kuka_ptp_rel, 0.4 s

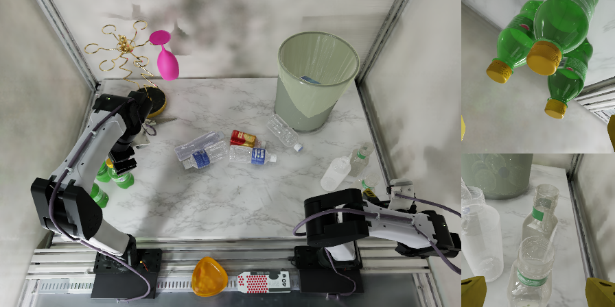R joints -92 61 39 -76 -68 -107, 151 -439 186, 93 -2 -38, 3 -99 14, 66. L joints -12 89 85 -91 -34 38, 260 341 220, 5 56 -83, -79 -49 -37, 92. Camera -164 -10 951, 50 0 -87, -1 -100 -1

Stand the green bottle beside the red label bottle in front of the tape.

R: PTP_REL {A1 11.67, A2 -8.95, A3 7.47, A4 4.07, A5 6.79, A6 15.42}
R: GRIP(67.0)
L: PTP_REL {A1 6.35, A2 -9.28, A3 -1.73, A4 3.87, A5 4.17, A6 -2.44}
L: GRIP(91.9)
